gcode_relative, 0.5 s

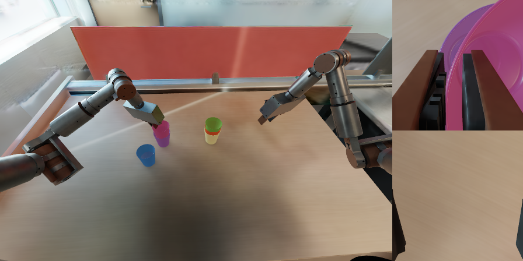R 661 -311 192, 19 23 -95, 46 -88 -12, 43. L 699 171 119, 19 -23 -95, -46 -88 12, 6. Base. Head 0 47. Camera 153 1 678, 67 -3 -74, -2 -100 2

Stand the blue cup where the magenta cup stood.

T1 G91 G1 X0.0 Y0.0 Z0.0 A0.0 B0.0 C0.0 S43.9
T2 G91 G1 X-0.3 Y1.3 Z-10.2 A0.1 B0.2 C0.0 S43.7
